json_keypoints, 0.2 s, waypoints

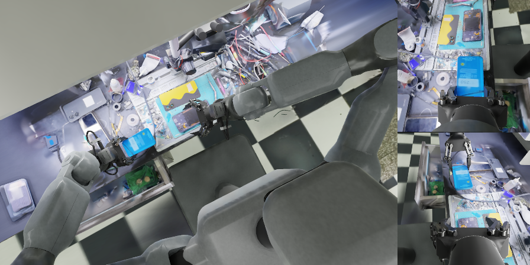R 360 43 148, 21 57 -80, 98 -13 17, 89. L 379 273 85, 16 -41 -90, -99 -6 -14, 66. Camera 186 84 1144, 12 -6 -99, -44 -90 0
{"right": {"points": [334.6, -25.4, 243.2, 307.2, 49.8, 138.6, 413.3, 35.3, 156.8]}, "left": {"points": [360.5, 321.7, 192.8, 336.5, 270.4, 78.6, 421.8, 275.7, 90.9]}}

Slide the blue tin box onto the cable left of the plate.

{"right": {"points": [334.9, -46.2, 255.1, 307.9, 28.8, 150.0, 414.6, 13.7, 168.8]}, "left": {"points": [356.7, 357.8, 191.7, 348.3, 303.1, 80.4, 411.8, 315.2, 88.7]}}
